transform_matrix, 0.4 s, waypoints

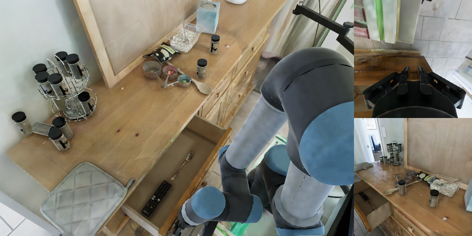R 156 300 174, 25 11 -96, -21 98 6, 26. Camera 3 480 1054, 42 -46 -78, -73 -68 0
matrix: -0.947 -0.208 0.245 0.156 -0.186 0.977 0.108 0.300 -0.262 0.057 -0.963 0.174; gripper: 0.026

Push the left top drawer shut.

matrix: -0.914 -0.203 0.352 0.192 -0.170 0.978 0.121 0.305 -0.369 0.050 -0.928 0.174
